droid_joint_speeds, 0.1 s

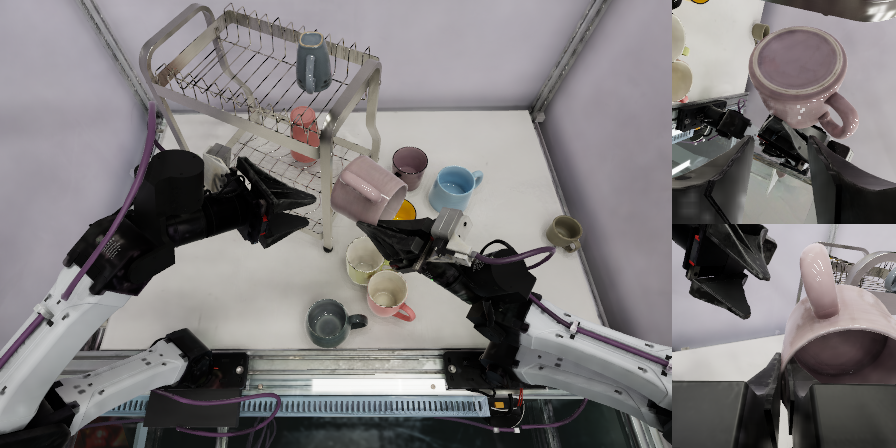R joints 56 44 23 43 -7 -5, 167 -33 337, 43 82 38, 85 -51 14, 4. L joints -39 53 68 -39 15 -85, 180 65 362, 53 -75 -40, 26 -31 92, 44. Camera -126 2 848, 50 2 -87, 0 -100 -2

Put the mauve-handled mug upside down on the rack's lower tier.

[0.40, 0.11, -0.04, 0.05, 0.31, -0.79, 1.00, 0.20, 0.24, 0.37, -0.48, 0.28, 0.10, 0.51]
